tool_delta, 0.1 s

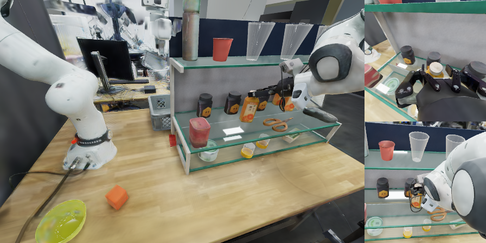R 346 247 634, -54 46 71, 80 0 60, 70. Camera 537, 1 55 84, 100 -3 0

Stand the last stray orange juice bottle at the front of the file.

R497503504499499500499
